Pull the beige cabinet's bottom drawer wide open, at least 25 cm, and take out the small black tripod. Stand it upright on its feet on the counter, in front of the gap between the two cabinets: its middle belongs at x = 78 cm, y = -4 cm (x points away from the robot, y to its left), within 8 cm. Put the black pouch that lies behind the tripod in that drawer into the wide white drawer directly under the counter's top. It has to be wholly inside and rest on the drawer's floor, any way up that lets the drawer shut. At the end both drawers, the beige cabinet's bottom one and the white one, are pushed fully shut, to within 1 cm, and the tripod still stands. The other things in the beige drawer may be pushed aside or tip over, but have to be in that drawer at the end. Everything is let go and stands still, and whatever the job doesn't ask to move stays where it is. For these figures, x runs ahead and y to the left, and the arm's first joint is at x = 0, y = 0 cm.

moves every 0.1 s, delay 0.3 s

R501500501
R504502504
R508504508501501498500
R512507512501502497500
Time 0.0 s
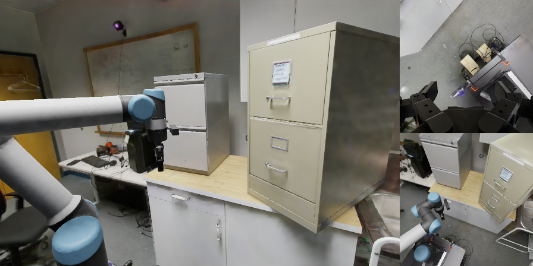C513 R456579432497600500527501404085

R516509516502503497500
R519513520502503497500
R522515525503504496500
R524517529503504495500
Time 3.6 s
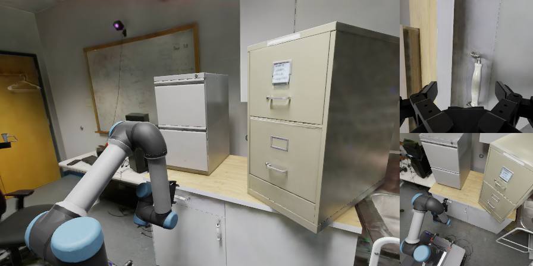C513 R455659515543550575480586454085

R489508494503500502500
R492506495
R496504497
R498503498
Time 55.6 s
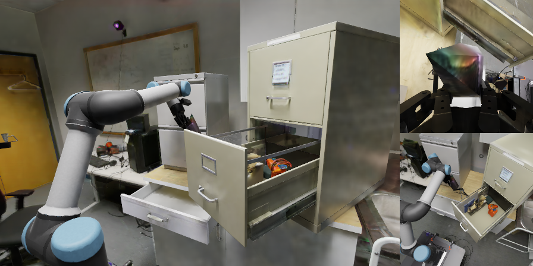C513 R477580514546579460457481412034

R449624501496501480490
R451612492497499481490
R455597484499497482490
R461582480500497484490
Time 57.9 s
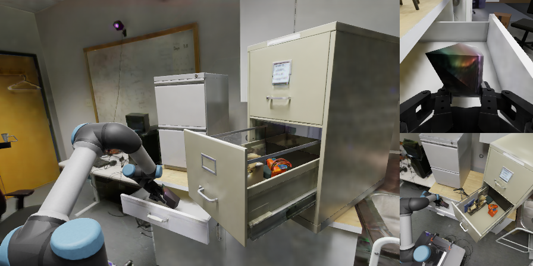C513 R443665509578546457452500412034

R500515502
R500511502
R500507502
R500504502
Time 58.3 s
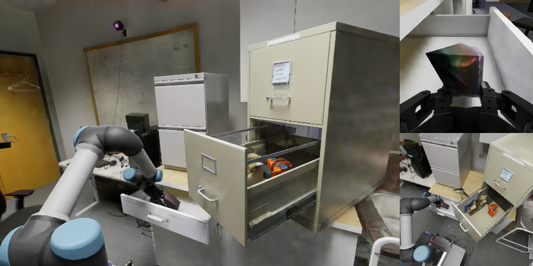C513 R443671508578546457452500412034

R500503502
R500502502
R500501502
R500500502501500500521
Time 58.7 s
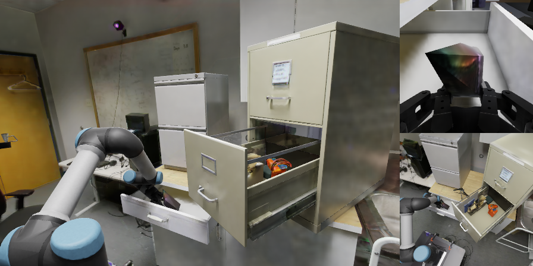C513 R443674508578546457452500412035

R500499502501500500521
R500499502500500500521
R500499501500500500516
hold
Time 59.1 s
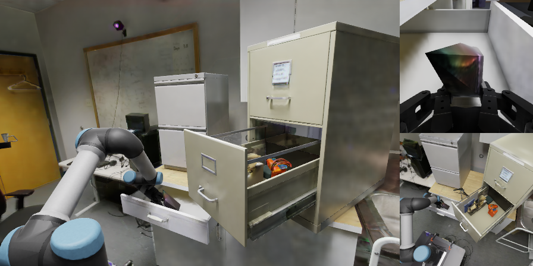C513 R443674508578547457452500412040

hold
hold
hold
hold
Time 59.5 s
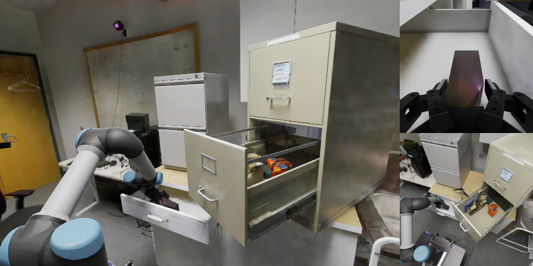C513 R443674509578547457452500412056

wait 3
R500476500
R500454500
R498437498
R495438496
R487447490500493502460
R481457485500486504460
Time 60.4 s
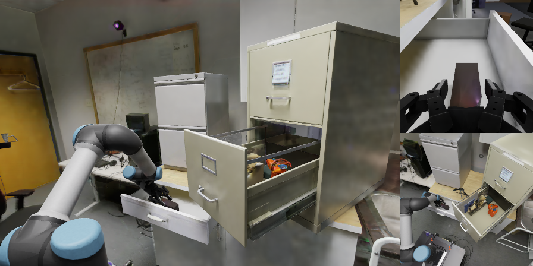C513 R443658508578547457452500412056

R473467478500480505460
R469470476500479504460
R466473474500479504476
R466472475499479505485
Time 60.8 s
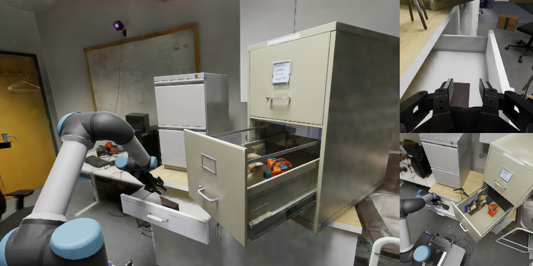C513 R437644504581550469465498406024

R466472475500479505495
R466473474500479505500
R466473473500479505500
R466473474499480505500
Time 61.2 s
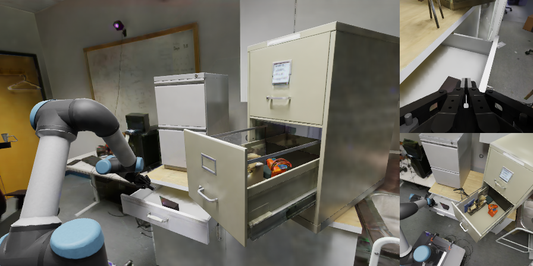C513 R424634494583554491491496400001

R466473474499479505499
R465474474500479505499
R478484483500487503499
R490493493500495501499
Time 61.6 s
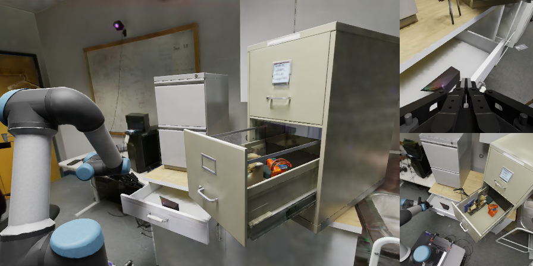C513 R412624485579559512518496402001

hold
hold
hold
R500504501
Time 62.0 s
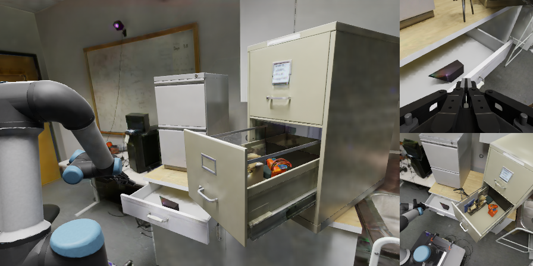C513 R406619480576561521529497404001

R499511505500498501499
R498522510500497502499
R497533515499495502499
R496543517499494502499
R496550518499493503499
R496556517499492503499
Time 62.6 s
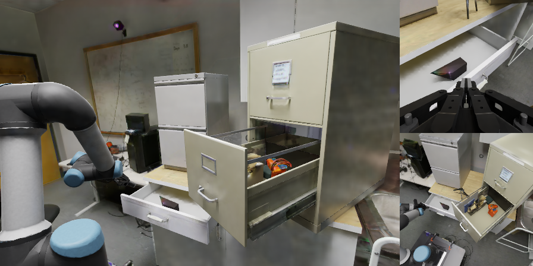C513 R406625483574563524532498405001

R496559515499491503499
R496560512499490502499
R497558508500490502499
R498556504500491502499
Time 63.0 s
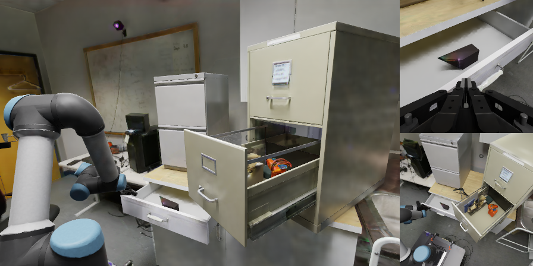C513 R404644490569565531542498409001

R498550501500491502499
R499544498500492501499
R499536496500493500499
R500528496500495500499
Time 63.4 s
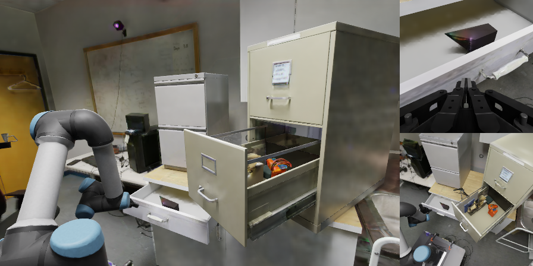C513 R402664492563567539553500415001

R500518497499497500499
R501509499
R501503499
R501502500
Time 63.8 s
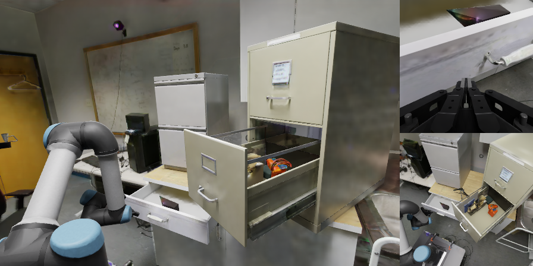C513 R401674491560567544559500419001

R501502500
R501502500
R501502499
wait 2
R503500505
R506500510
R506500510
R504501506
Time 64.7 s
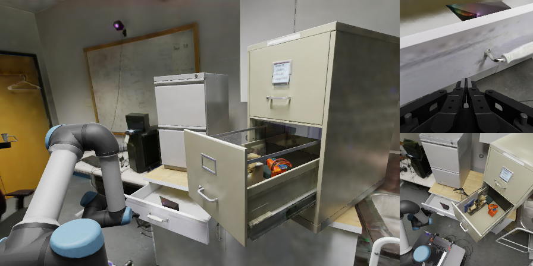C513 R402675491560567544559500419001

R503501504
R503500505
R503500506
R503500506
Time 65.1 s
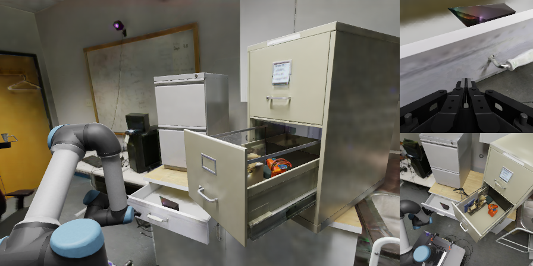C513 R404675494560567544559500419001

R503500507
R504500508
R506500510
R507500513
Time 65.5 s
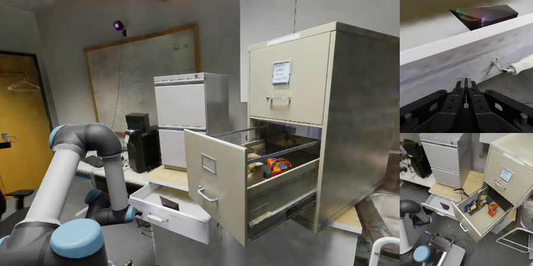C513 R405675496560567544559500419001

R508500514
R508500515
R508500515
R509500515
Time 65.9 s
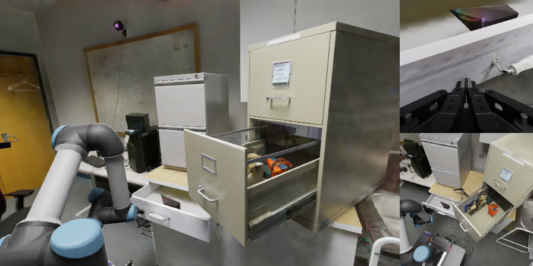C513 R407675501560567544559500419001

R509500515
R509500515
R508500515
R508500515
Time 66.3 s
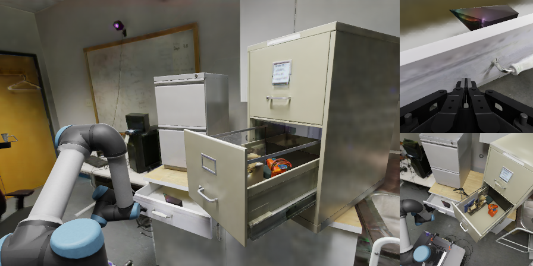C513 R410675505560567544559500420001

R508500515
R509500515
R508500515
R508500515
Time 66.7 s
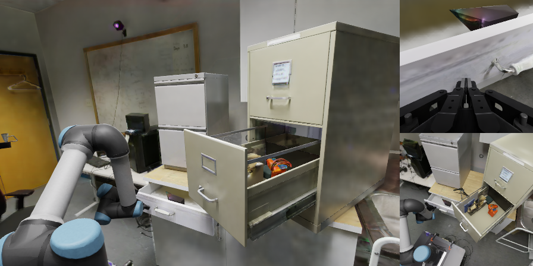C513 R413675511560567544559499419001

R508500515
R509500515
R508500515
R508500515
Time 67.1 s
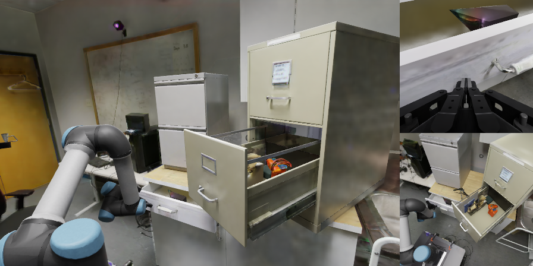C513 R416675517560567544559499419001

R508500515
R509500515
R509500515
R508500515
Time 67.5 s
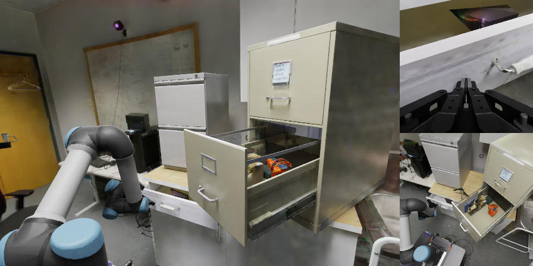C513 R418675521560567544559499419001

R508500515
R509501515
R508500515
R508500515
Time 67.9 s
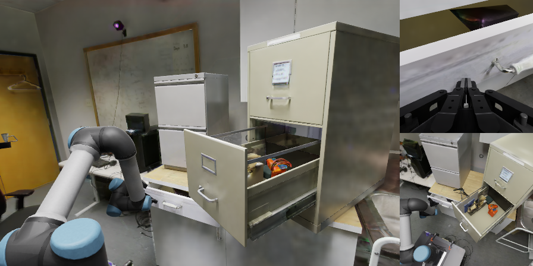C513 R421675526560567544559499419001

R508500515
R509500515
R508500515
R508500515
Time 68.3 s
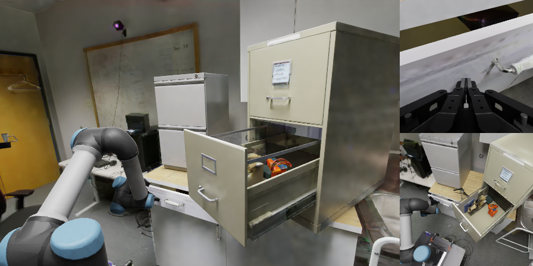C513 R424675532560567544559499419001

R509500515
R509500515
R508500515
R508501515
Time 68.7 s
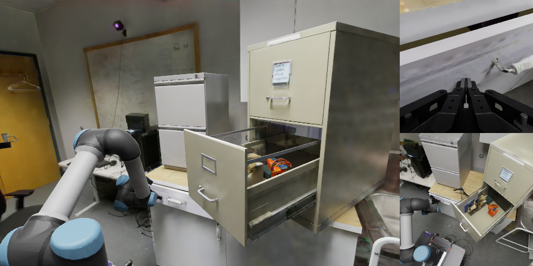C513 R427675537560567544559500419001

R508500514
R506500510
R504500506
R502500504
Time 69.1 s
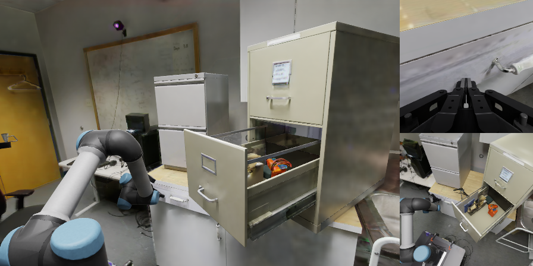C513 R430675542560567544559500419001

R493487487
R483474470
R485477473
R493488490
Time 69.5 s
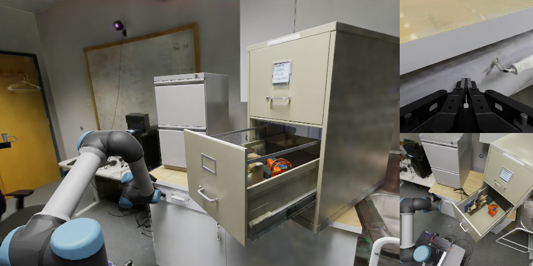C513 R429673540560567543559499419001

R500497502
R499497501
R499498501
R500498501
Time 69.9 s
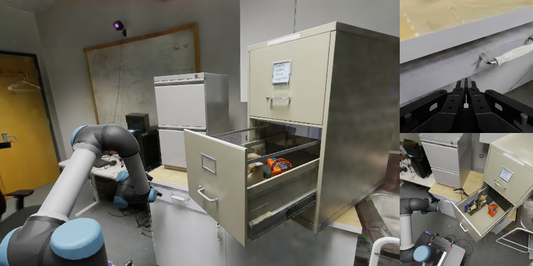C513 R426669536560567544559499419001

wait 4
R491484485
R483469470
R479456458
R482455459
R491453460500502500499
R498452461500503501499
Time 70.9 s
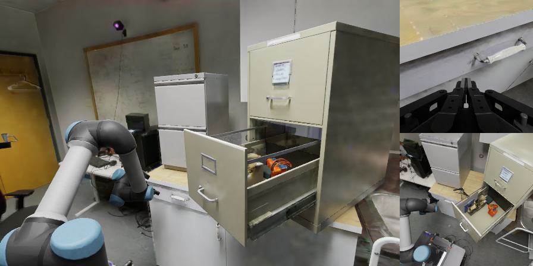C513 R422660527560567544559500419001

R509450464500505501499
R515449465500506501499
R520449467500507501499
R521450467499507501499
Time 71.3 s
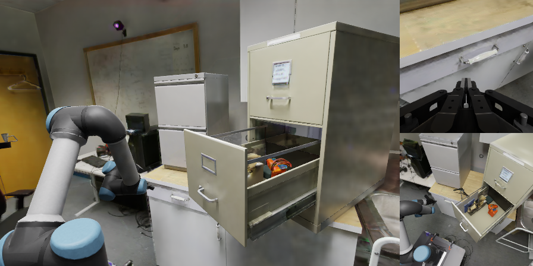C513 R421642513561567542557500418001

R521451468499506501499
R521451468499506501499
R521450467500506501499
R522450467499507501499
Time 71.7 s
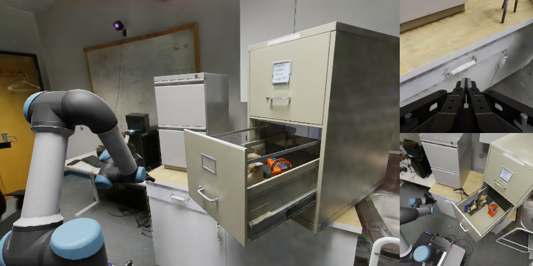C513 R428623502563568536549500413001

R521451467499507501499
R521451467499507502499
R521451467500506502499
R521451467500506501499
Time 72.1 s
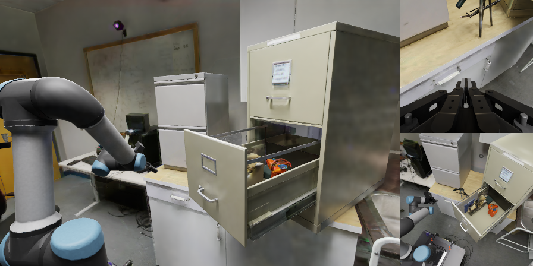C513 R437602489566569530541500409001

R521451468500506501499
R521450469499507501499
R522450469499507501499
R521450469499507501499
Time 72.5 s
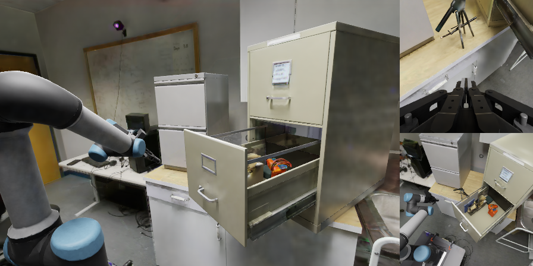C513 R445583477567570525534501406001

R514469480500504501499
R506487492
hold
hold
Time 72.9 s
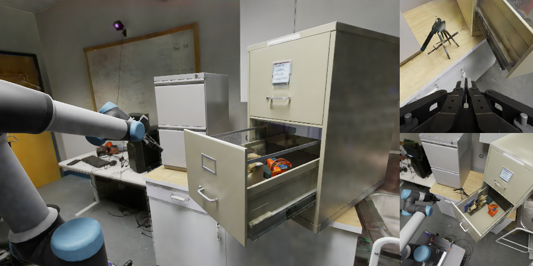C513 R451568468567571519527500404001

hold
R505501495
R519500482499502501499
R537500463499504502499
R550500445499506503499
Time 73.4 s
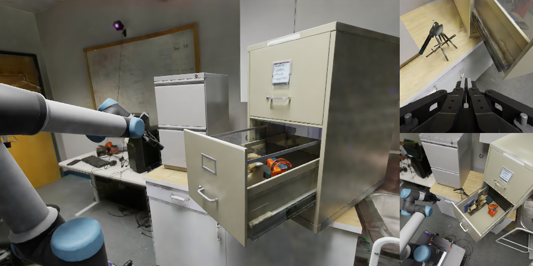C513 R451568468567571520528500404001

R553501432500507503499
R549502427500507502499
R541503428500507500499
R531504436500506499499
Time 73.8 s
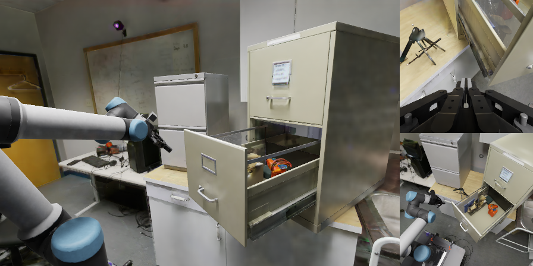C513 R468568451566574515521500402001

R521504449500505499499
R512504468
R505503486
R501502497
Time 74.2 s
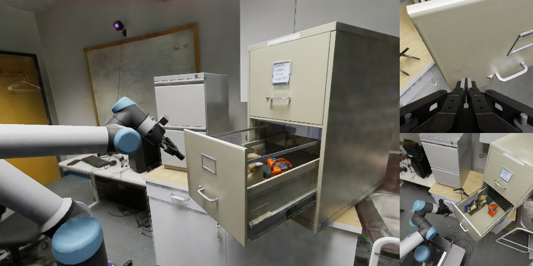C513 R481569427567573509513501401001

hold
hold
hold
hold
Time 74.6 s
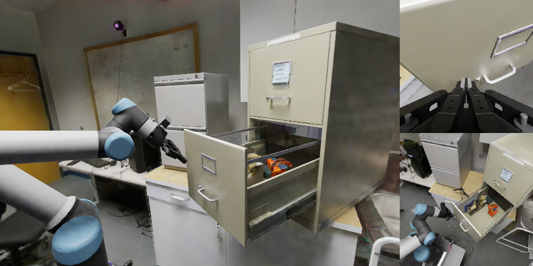C513 R482569424567573509512500401001

R505501503
R510501506
R512501507
R509500505
R506499504
R506498504
R506498504
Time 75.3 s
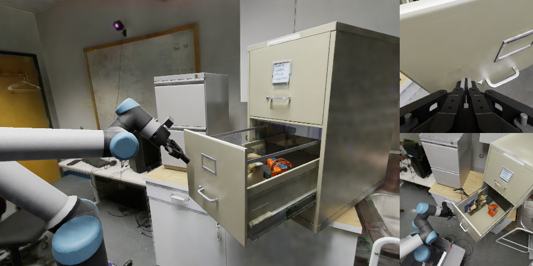C513 R485570426567574509513500401001

R507498504
R507498504
R509498505
R510499506
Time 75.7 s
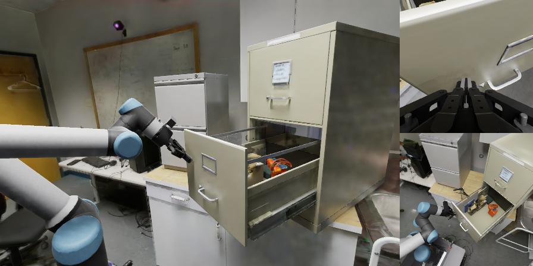C513 R487570427567574509513500401001

R513499507
R515498508
R516498509
R516498509
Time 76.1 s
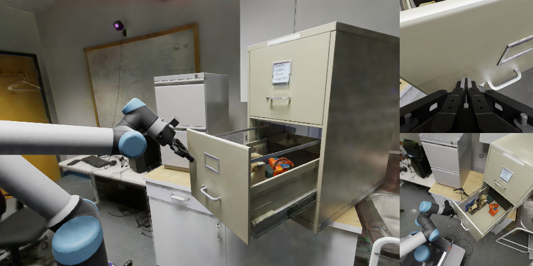C513 R490570429567574509513500401001

R516498509
R515498508
R515498508
R516498509
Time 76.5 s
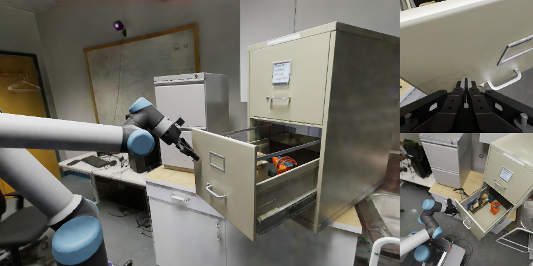C513 R496570432567574509513500401001

R512498506
R512498506
R512498506
R516498509
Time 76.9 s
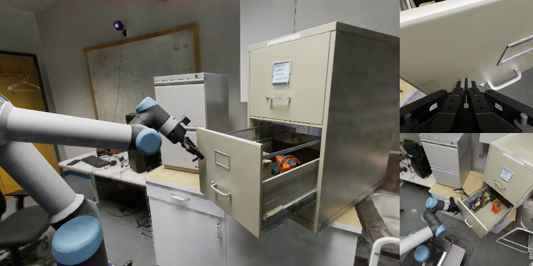C513 R500570435567574509513500401001

R516498509
R516498509
R516498508
R516498508
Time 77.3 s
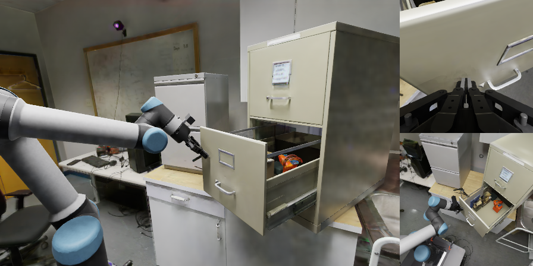C513 R504570437567574509513500401001

R516498509
R511498506
R511498506
R512498506
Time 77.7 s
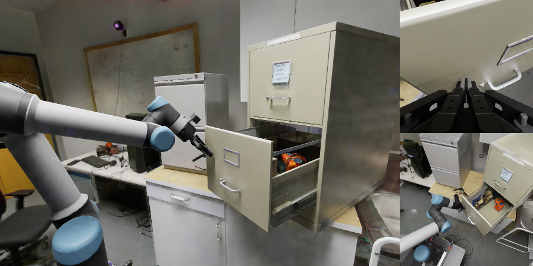C513 R510570441567574509513500401001

R516498509
R516498509
R517498509
R516498509
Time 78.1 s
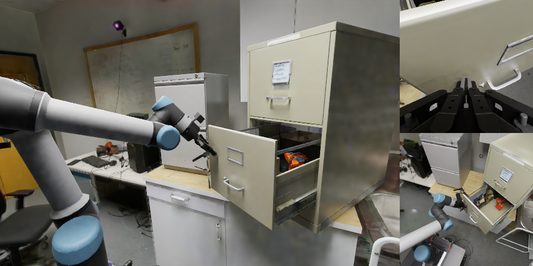C513 R513570443567574509513500401001

R516498509
R516499508
R512499506
R512498506
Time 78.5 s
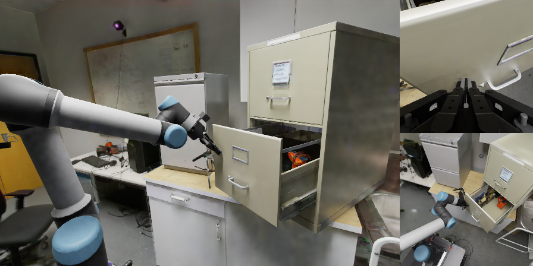C513 R518570446567574509513500401001

R513498506
R516498508
R516498508
R516498509
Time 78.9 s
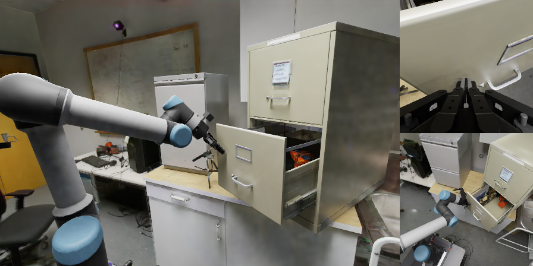C513 R523570449567574509513500401001

R516498509
R516498509
R516498508
R512498506
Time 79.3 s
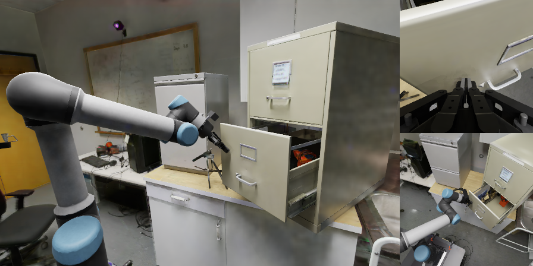C513 R527570451567574509513500401001

R512498506
R513498507
R516499508
R516499508
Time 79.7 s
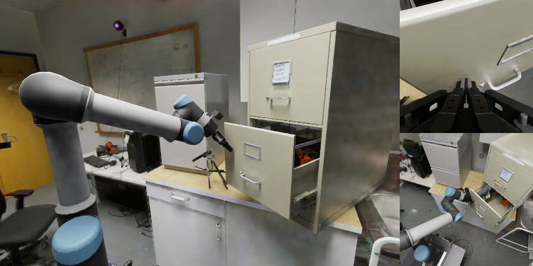C513 R532570454567574509513500401001

R516498508
R517498509
R517499509
R517499509
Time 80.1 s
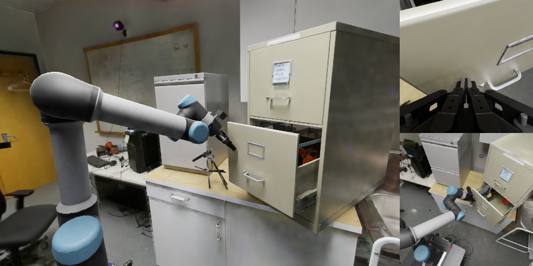C513 R536570457567574509513500401001

R511498505
R511499505
R512499506
R516499508
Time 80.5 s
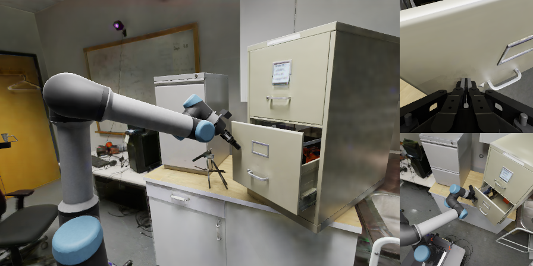C513 R541570460567574509513500401001

R516499508
R517499508
R517499508
R516499508
